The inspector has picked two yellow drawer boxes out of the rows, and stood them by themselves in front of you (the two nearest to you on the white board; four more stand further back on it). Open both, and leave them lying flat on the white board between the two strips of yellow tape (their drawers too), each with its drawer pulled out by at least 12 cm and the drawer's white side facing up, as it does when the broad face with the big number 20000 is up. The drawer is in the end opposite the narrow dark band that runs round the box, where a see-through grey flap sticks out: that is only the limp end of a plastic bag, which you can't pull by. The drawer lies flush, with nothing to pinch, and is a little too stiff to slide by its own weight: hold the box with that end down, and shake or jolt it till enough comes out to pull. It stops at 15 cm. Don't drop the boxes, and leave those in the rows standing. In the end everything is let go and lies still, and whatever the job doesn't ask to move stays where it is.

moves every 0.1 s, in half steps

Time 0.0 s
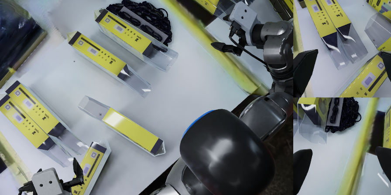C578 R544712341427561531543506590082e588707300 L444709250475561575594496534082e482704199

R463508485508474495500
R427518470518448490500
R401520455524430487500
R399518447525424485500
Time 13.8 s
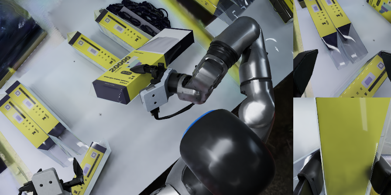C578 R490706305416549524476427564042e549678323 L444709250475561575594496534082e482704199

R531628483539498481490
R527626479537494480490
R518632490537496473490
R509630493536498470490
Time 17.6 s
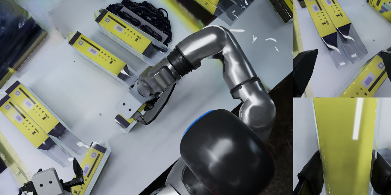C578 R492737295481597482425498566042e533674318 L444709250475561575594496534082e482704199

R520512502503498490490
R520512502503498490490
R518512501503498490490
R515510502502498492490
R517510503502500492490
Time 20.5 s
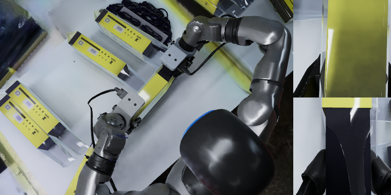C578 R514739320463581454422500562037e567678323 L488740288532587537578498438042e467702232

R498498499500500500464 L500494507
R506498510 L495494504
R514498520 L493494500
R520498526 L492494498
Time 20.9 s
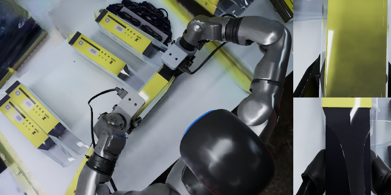C578 R514739320463580453422500562037e567678323 L488740289532587538578499437043e467702232

R525498532 L488496493
R525498532 L487498490
R523500528 L487500490
R516500519 L488500493
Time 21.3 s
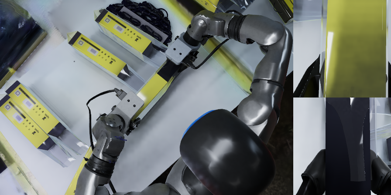C578 R516739323462579452422500562037e567679323 L487739288532587538577500437042e467702231

R512500514 L491500495
R510500511 L491500495
R510500511 L493500496
R511500509 L493500496
R511500509 L493500496
R509500508 L491500495
R509500508 L491502495
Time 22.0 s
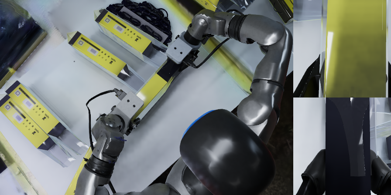C578 R517739324462579452422500562037e568679323 L487739288532587539577500437042e467702231

R505500503500500500490 L497500498500500500540
R500498500 L500500500500500500540
L497500501500500500535
R496498502 L498500499500498500515
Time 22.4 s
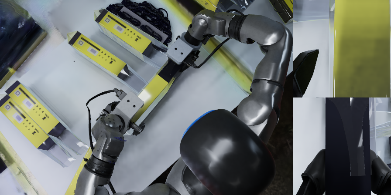C578 R518739324464580452421501561037e568679323 L487739288532586539577500436080e466701231

R495498504 L491462492
R495498504 L485422486
R504490498509502512490 L472408460499496497500
R511484490515502521490 L464420439501492494500
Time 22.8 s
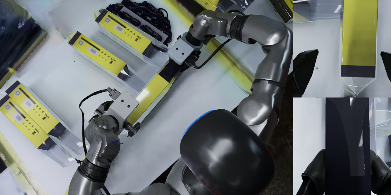C578 R519739324462580455422498563037e570678322 L483728284530587540579502439081e464696227

R519478476525500532490 L450444419505488491500
R516474465530498539490 L447456417510488492500
R519476460534498544490 L444470415511490493500
R517482456535496547490 L441476420516490496500
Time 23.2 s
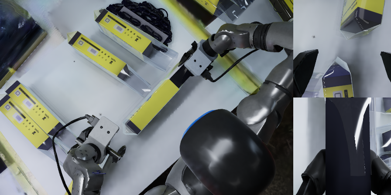C578 R525737320446579471427472562037e581672317 L474724267531585542584496446081e468690208

R518488455535496547490 L435482422518490497500
R518490455535496547490 L429482425521490501500
R518494455533498546490 L420484424518488506500
R519496456532498547490 L422490416514488504500
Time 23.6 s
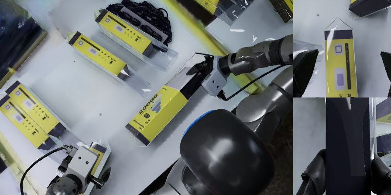C578 R530737314428568487437443553037e587668312 L463724252531580552588497452081e477689194

R520502458532498545490 L432496420510488503500
R522506464531500542490 L442502426506490501500e518486481
R518510466527500537490 L458502442503492499500e507476488
R516512470523500532490 L471500455504494498500
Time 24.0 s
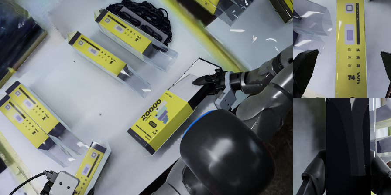C578 R533739308415553498452423542037e587673313 L454725240527579556590499457081e481688191

R512510479516500524490 L485496479505496499500
R510508487511500516490 L493496489
R508504491505500508490 L500498496e497476498
R508502491 L500498496e497476498
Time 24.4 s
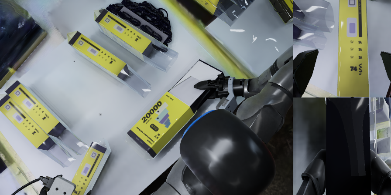C578 R534741307411545501459416536037e586678314 L453724238526578557591501458081e481687191

R508500491
R507500492
R508500491
R508500491
